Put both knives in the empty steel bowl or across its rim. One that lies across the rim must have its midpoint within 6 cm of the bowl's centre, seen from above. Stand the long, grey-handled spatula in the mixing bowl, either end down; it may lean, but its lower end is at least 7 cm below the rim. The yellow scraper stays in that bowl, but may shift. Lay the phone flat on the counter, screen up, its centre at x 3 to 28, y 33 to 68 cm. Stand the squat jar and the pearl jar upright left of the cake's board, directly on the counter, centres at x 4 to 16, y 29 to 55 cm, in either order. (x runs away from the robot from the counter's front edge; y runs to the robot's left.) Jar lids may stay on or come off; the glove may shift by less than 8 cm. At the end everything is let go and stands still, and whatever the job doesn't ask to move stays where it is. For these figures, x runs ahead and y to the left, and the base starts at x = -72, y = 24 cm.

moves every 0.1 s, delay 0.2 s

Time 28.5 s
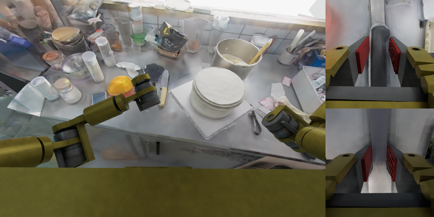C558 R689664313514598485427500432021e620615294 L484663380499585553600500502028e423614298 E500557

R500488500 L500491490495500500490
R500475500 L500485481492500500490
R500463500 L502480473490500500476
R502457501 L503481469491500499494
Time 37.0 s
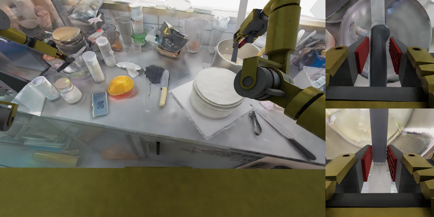C558 R599612416505589546401499513021e578575315 L371639415519585549593501463029e356591301 E500557

R503534500 L500509500
R502525500e514525496 L500505500500500499518
R500518499e518522497 L500503499500500500518
R503513500 L500501500500500500518
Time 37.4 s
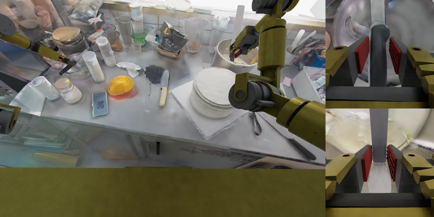C558 R600625417505589546401499513021e580585313 L371643415519585549593501463029e356593301 E500557

R501511499 L500501500500500500508
R501506499500500500536
R500503500500500500536e515508500
R500501500500500500532e515507501
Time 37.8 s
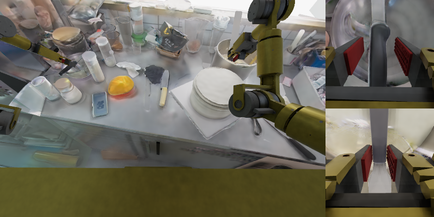C558 R601630416506589545401500513023e584590312 L371644415519585549593500463045e356594300 E500557

R503501500500500499513
hold
hold
hold
